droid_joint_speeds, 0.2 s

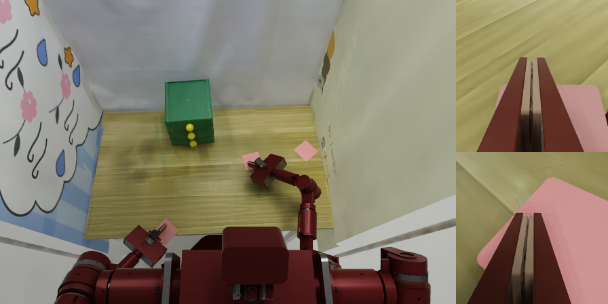R joints 114 -110 -70 -65 26 63 -73, 498 -64 19, 49 63 -61, 76 -65 -7, 0. L joints 129 68 -62 -108 25 2 -17, 221 288 45, 73 -50 -46, -61 -79 -9, 0. Camera -1 53 1313, 40 -1 -92, 0 -100 1

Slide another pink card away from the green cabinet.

[-0.37, 0.19, -0.72, -0.61, 0.07, 0.75, 0.50, 1.00, 0.00, 0.00, 0.00, 0.00, 0.00, 0.00, 0.00, 1.00]
